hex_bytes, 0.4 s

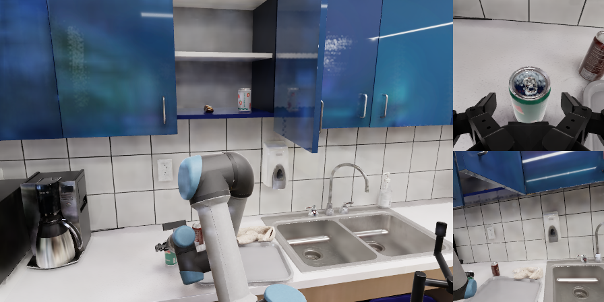R -235 694 1199, -31 58 75, 92 0 38, 85. Camera 784, 0 22 98, 100 0 0

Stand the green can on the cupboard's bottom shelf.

7997FC8C9800800800000
